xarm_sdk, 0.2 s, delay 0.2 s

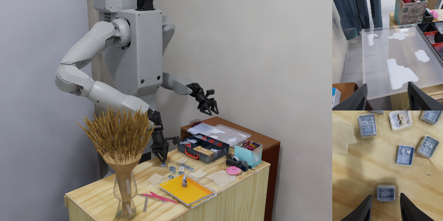R 528 -239 37, 22 13 -97, 52 -85 0, 34. L 410 249 123, 89 -13 -44, -14 -99 1, 51. Base. Camera 1762 -1298 884, -71 62 -34, 66 75 0
right.set_servo_cartesian([527.7, -239.2, 36.9, 179.8, -15.1, 31.5])
right.set_gripper_position(320)
left.set_servo_cartesian([409.6, 248.9, 123.5, 179.0, -63.9, -7.2])
left.set_gripper_position(478)
base.move(0.0, 0.0, 0.0)

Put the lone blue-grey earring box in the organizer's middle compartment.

right.set_servo_cartesian([528.2, -238.4, 24.7, 179.8, -15.2, 31.5])
right.set_gripper_position(336)
left.set_servo_cartesian([409.7, 248.8, 123.5, 179.0, -64.0, -7.1])
left.set_gripper_position(472)
